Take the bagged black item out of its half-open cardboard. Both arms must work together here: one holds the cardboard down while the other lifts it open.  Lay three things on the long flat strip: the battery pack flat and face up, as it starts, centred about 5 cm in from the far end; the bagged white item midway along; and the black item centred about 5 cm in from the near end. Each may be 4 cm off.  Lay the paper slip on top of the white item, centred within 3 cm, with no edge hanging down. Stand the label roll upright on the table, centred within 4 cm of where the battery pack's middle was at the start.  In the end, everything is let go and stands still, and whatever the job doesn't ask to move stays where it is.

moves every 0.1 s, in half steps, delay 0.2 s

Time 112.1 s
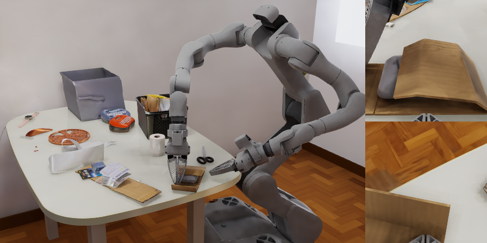C520 R494710631499590456400499500000e513609743 L528705650415549518521501598000e676631663

R506502500 L500506500
R506502500 L502506501
R506502500 L501506503
R504502500 L501506503
R504502500
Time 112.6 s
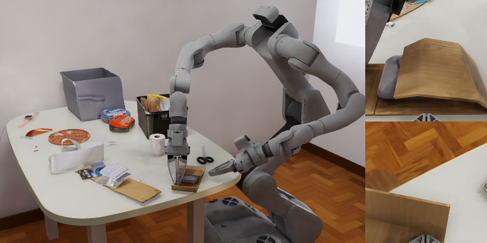C520 R494710631499590456400499500000e513610743 L528705650415549518521501598000e676631663

R506502500
R506502500
R506502500 L478502502
R506502500 L454506504
R506502500 L450492509
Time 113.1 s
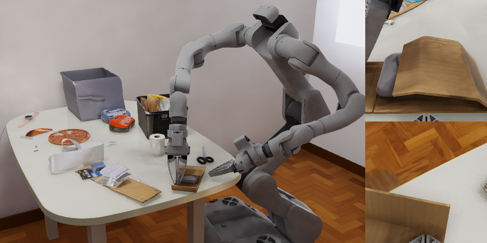C520 R494710631499590456400499500000e513610743 L527706651415550518520500598000e675632663

R506502500 L456480513
R506502500 L473458526
R506502500 L487442536
R506502500 L496460526
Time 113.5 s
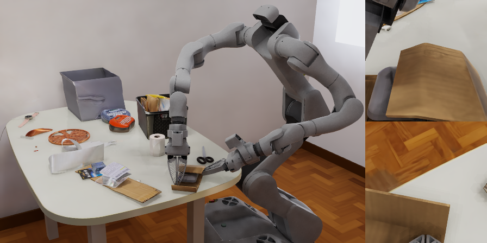C520 R495710631499590456400499500000e513610743 L519705654415550517520500598000e671636661

R506502500 L504468536
R504502500 L507462550
R504502500 L507474539
R506502500 L512486543
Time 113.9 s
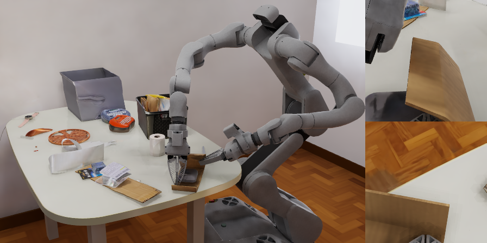C520 R495710631499590456400499500000e513610743 L518696660415550517520501598000e673635662

R506502500 L516486559
R506502500 L512490543
R506502500 L512500537
R506502500 L512504547
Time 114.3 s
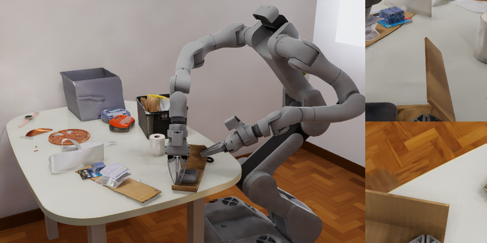C520 R495710631499590456400499500000e513610743 L520692670415550517520501598000e676633665

R505474508 L512496509500504489514
R505446515e478482518 L511490459495506479509
R483432523500504500500e470478529 L500492444493508474526
R465440536500506500500 L488496446494510472521
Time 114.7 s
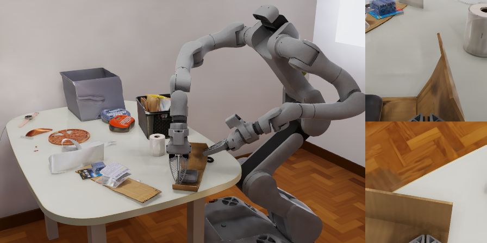C520 R496707632500590456400500500000e512609745 L523693673419555518521500598005e675632664

R468452528500506500500 L483494453494508481511
R456460526497510501500 L474496456493508485537
R446464531496514500500 L471510457493508478536
R440466535496516500500 L468508456493508478518
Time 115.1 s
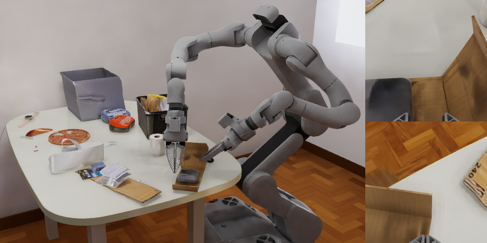C520 R492697638499590456400500503000e506605751 L522694662431570519526500596036e661637648

R440466533496514500500 L460506453491508479540
R440466533496514500500 L458510452491508479540
R444466530496514500500 L460508442488504481522
R463478518497510501500 L472504451490502486505e429414428
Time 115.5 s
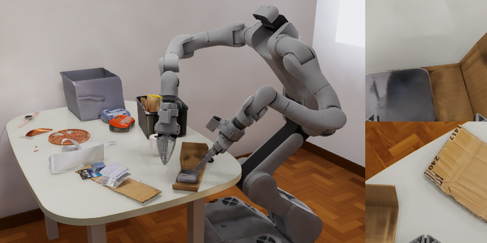C520 R481691645494589454401500513000e502603759 L517698656445581520532498595090e642634630

R471480515498508499500 L481492459491500495500e467444462
R474480514498506499500 L489488485
R471480515497506501500 L494494500
R477482510497506501500 L496496505
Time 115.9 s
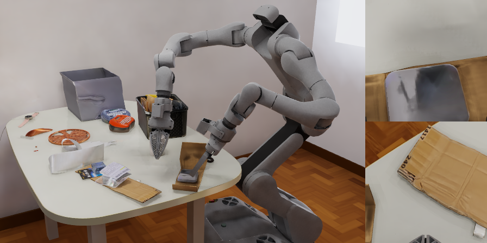C520 R473688649491588453402500519000e499602764 L513700649452586517533500594102e630620618

R480484507498506499500 L498496506e504466489
R485484505 L498496506e504458484
R485486505498504499500 L500502496
R489488502 L500502504
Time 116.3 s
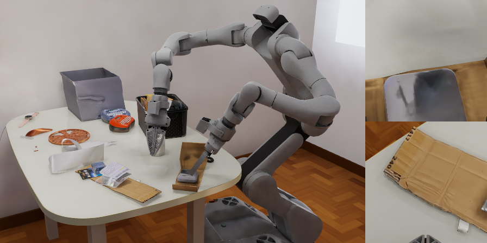C520 R469686651489588453403500522000e498602766 L512699649452586517534500594102e630617616

R490488503 Le502460488
R490488503499502502500 Le501448485
R490488503499504502500 L500500494
R494490500
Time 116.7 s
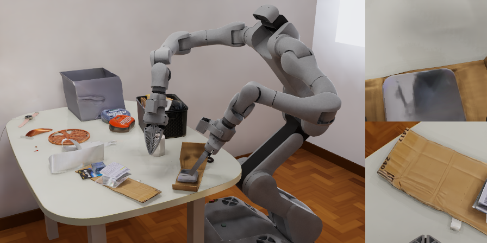C520 R467685653489587453403500524000e498601767 L512699649452586517534500594102e630613615

R496494499 Le500470494
R498494499 Le500470494
R498494499 L500500496
R499494497
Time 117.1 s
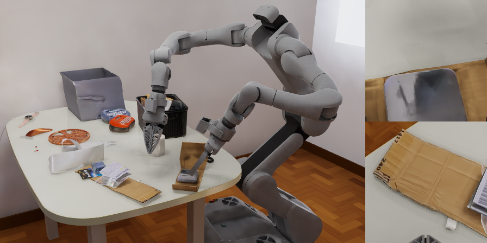C520 R466684653487587453403500525000e498601768 L512699649452586517534500594102e629610614

R499494497
R501496498
hold
hold
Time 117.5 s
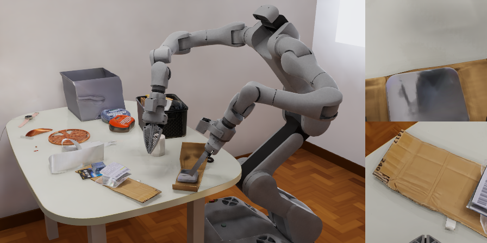C520 R466684653488587453403500525000e498601768 L512699649452586517534500594102e629608613

hold
hold
L497502501
L495506502
L489504502501498503500
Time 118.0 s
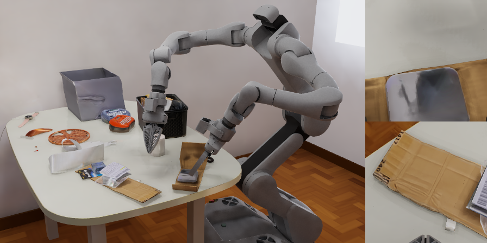C520 R466683653487587453403500525000e498601767 L513700649452586517534500594102e629608613

L487502500
L489504500e487488495
L490506498e485486494
L487500495
